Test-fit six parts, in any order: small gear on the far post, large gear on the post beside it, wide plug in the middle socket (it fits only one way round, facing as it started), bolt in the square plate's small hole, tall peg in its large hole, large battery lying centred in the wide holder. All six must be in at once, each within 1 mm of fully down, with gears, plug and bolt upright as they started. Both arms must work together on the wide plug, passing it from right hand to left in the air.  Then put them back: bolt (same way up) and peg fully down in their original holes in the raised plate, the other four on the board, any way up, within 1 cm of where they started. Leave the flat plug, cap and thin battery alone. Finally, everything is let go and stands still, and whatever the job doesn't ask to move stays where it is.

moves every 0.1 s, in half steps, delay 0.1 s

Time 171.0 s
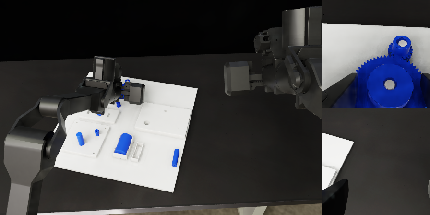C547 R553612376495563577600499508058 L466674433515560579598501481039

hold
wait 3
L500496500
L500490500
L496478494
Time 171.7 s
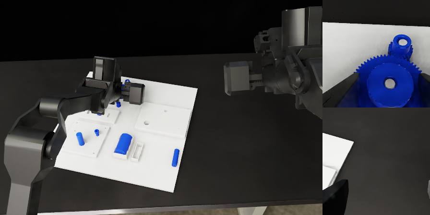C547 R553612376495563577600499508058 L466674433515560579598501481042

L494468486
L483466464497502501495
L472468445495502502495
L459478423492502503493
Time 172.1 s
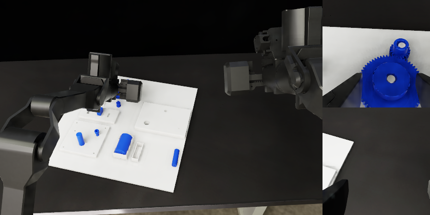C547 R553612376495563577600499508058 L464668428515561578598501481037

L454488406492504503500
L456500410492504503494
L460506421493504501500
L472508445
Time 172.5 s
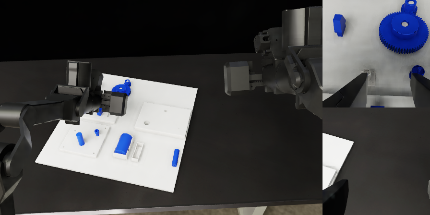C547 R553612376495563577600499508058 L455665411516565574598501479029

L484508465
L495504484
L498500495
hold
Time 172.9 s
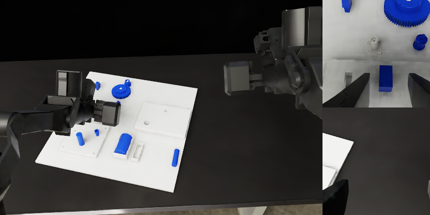C547 R553612376495563577600499508058 L452667405517566573597500478028

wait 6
L500506504499502502500
L502510510
L503520515499504502500
L504528518
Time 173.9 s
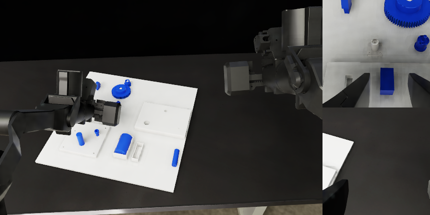C547 R553612376495563577600499508058 L452668406517566573597501477028

L502530517500504500493
L503528513500502500493
L502520505500502500495
L501512503
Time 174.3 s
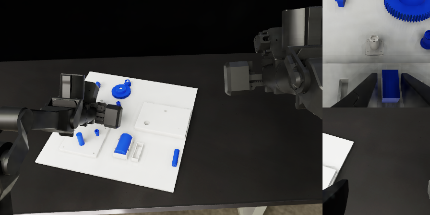C547 R553612376495563577600499508058 L452674409518566573597501475021

L500504500500500500487
L502502501500500500489
hold
hold
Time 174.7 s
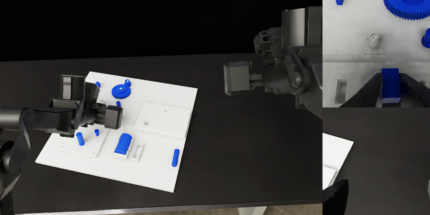C547 R553612376495563577600499508058 L452674409518566573597501475010

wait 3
L500500500
L500492500
L500484500
L514470503
L527462505
L561462513
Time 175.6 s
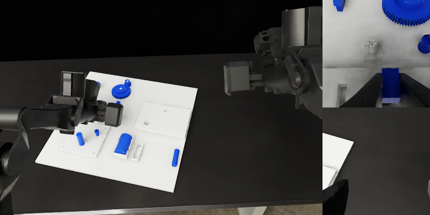C547 R553612376495563577600499508058 L454671409518567572597502474010

L586462522
L609472529
L620484530
L625498533
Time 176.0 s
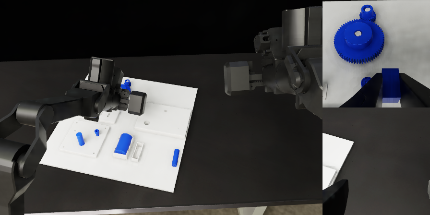C547 R553612376495563577600499508058 L475664415518566573596502474010

L626504531501500498500
L620508533
L615512530
L601516527501500498500
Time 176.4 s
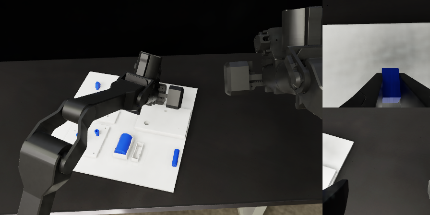C547 R553612376495563577600499508058 L497666420519566573596502473010

L591520524
L562522519503500499500
L543518513
L520514506
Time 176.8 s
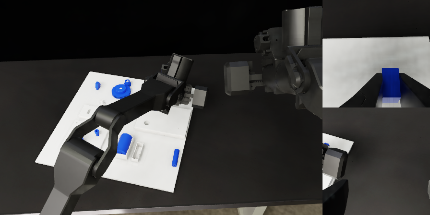C547 R553612376495563577600499508058 L514671425519565574596502473010

L505508503
hold
hold
hold
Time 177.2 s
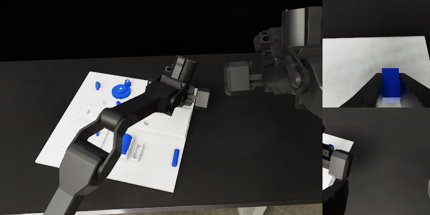C547 R553612376495563577600499508058 L515672425519565574596503473010

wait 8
L500504500
L500506500
L500510500
L498510499499500497500
L499508497
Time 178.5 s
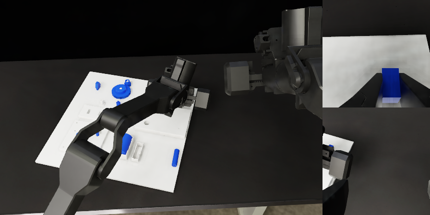C547 R553612376495563577600499508058 L515674425519565574596502473010

L501506498
L499502502500500500510
L500502500499500502510
L500500500500500500507
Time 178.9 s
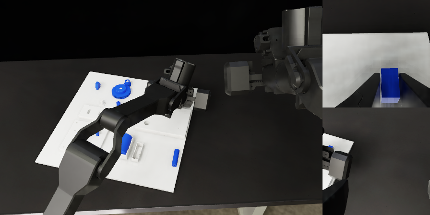C547 R553612376495563577600499508058 L515674425519565574596501473018

hold
hold
hold
hold
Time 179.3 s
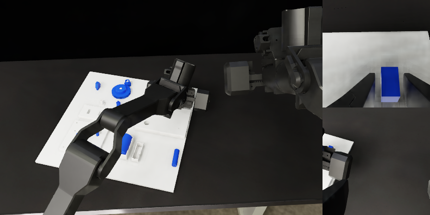C547 R553612376495563577600499508058 L515674425519565574596501473020

L500492500
L499490502
L492474503
L484462501
L453456503502498501506
L427456505502498501506
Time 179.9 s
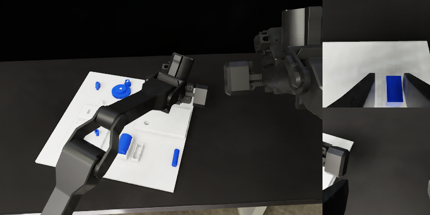C547 R553612376495563577600499508058 L512668425520565574596501474022

L394472509502496501511
L377484511503496499507
L370498512503496499512
L370504512503496499507
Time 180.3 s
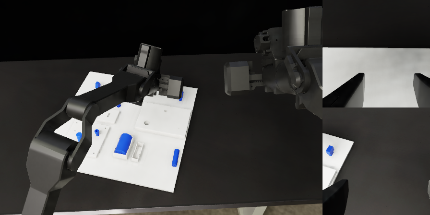C547 R553612376495563577600499508058 L488663427517563575597501477038

L384512510504498500510
L394518509504498500500
L427518505
L453514503
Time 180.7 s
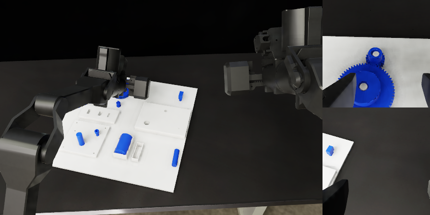C547 R553612376495563577600499508058 L467666429516562577598501479048

L481506502
L496504500
hold
hold
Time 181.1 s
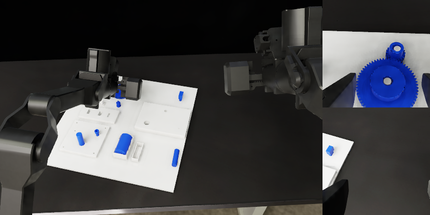C547 R553612376495563577600499508058 L465666429517561577598500478048

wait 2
L501506503
L503510508
L504522513
L502528517502500501500
L502532514502500501495
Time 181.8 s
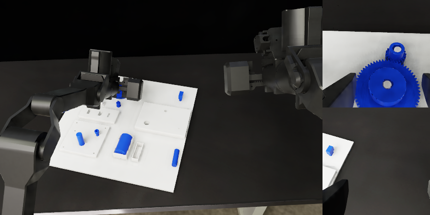C547 R553612376495563577600499508058 L466670432517561577598500478048

L503528513500500500495
L501520507
L501512503
L500506500500500500488
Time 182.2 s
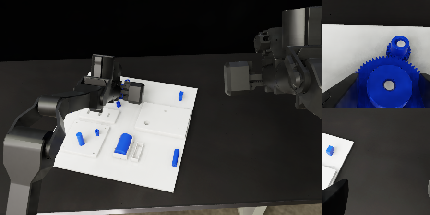C547 R553612376495563577600499508058 L466674433517561577598501478043

L500502500500500500488
hold
hold
hold
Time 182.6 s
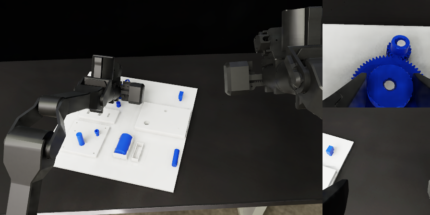C547 R553612376495563577600499508058 L466674433517561578598501478032

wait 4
L500498500
L500492500500500500494
L500488500500500500494
L500480500500500500494
L500474500500500500505
L511466501500502500500
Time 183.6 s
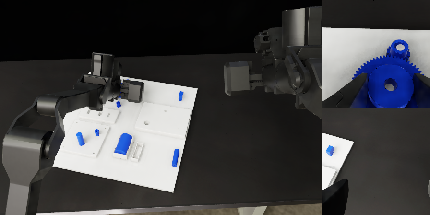C547 R553612376495563577600499508058 L466672433517561577598501478031

L522460500
L554466501503508499500
L575472503503512499500
L602496503500516500500
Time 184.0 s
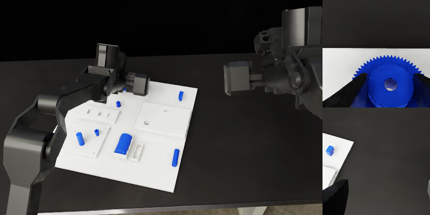C547 R553612376495563577600499508058 L473665434520560577597501475031

L614512505498518499500
L613524504501518498500
L599532504501516498500
L570528504500510500500
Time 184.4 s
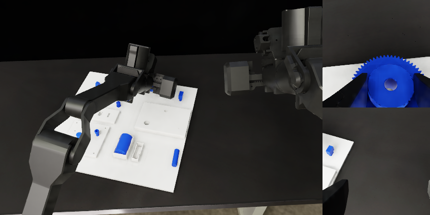C547 R553612376495563577600499508058 L495668434529560574593501463031

L546522503500506500500
L519514503
L506508501
hold
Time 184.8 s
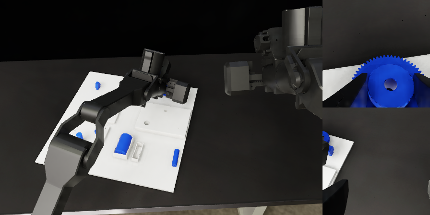C547 R553612376495563577600499508058 L504672434533560573591501459031

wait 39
L497502501
L500506500497500501500
L500508500497500501507
L500508500
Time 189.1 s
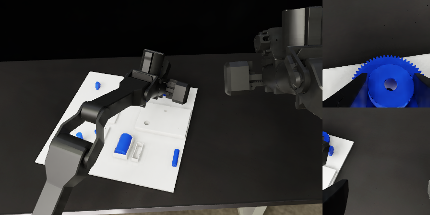C547 R553612376495563577600499508058 L504673435533561572591500459031

L500506500500500500514
L500504500
L500502500500500500505
L500502500500500500494
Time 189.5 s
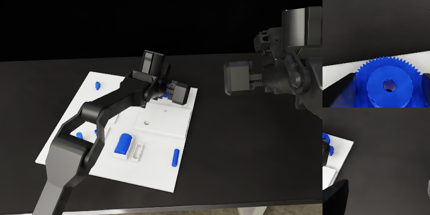C547 R553612376495563577600499508058 L504674435532561572591500459041

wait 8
L500496500
L500492500
L490478502
L481468502500498500500
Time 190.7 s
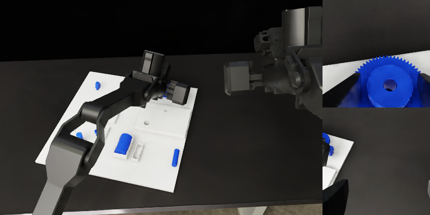C547 R553612376495563577600499508058 L503673434532561572591500459041

L453462505497492501500
L431464507497488501500
L402476511496484503493
L388484512496482503493
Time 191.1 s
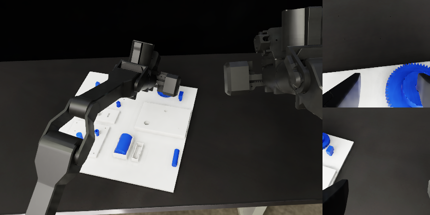C547 R553612376495563577600499508058 L493666436528562573593500464039

L393496510496482503494
L406504508495484502500
L436508506497490501500
L460508504497494501500
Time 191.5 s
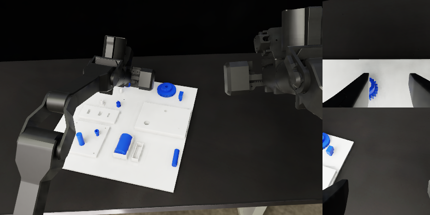C547 R553612376495563577600499508058 L473665438518565574597501476030

L483506502
L495500502
hold
hold
